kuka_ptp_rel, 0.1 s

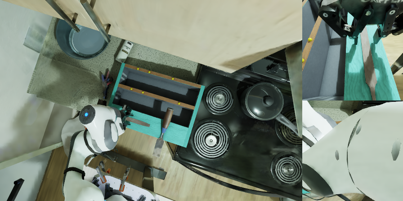R joints 26 8 -8 -127 -24 127 122, 514 97 146, 3 -35 -94, -100 -5 -1, 44. Camera 597 6 1172, 4 2 -100, 35 -94 0

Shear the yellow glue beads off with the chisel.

PTP_REL {A1 0.07, A2 -0.21, A3 0.01, A4 0.12, A5 0.08, A6 -0.37, A7 -0.06}
